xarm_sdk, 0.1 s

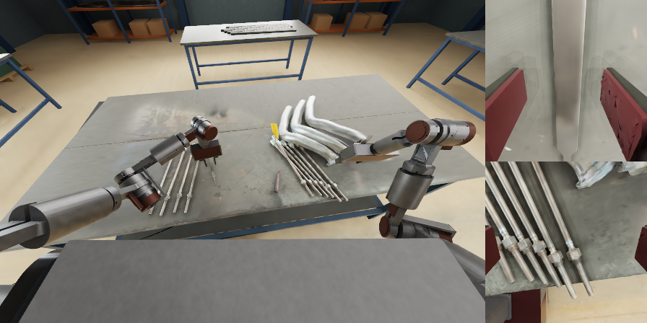R 470 -455 203, 37 -1 -93, 0 -100 1, 84. L 589 204 32, 0 0 -100, 26 -97 0, 46. Base. Head 0 54. Camera 60 5 766, 59 1 -81, 0 -100 -2
right.set_servo_cartesian([469.7, -455.4, 203.3, 179.4, -21.8, 0.3])
right.set_gripper_position(850)
left.set_servo_cartesian([588.6, 204.0, 32.2, -179.9, -0.2, 15.1])
left.set_gripper_position(466)
base.move(0.0, 0.0, 0.0)
head.move(0.0, 54.3)

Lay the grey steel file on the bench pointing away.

right.set_servo_cartesian([469.7, -455.3, 203.4, 179.4, -21.9, 0.3])
left.set_servo_cartesian([588.7, 205.6, 19.1, -179.8, -0.2, 15.1])
left.set_gripper_position(470)
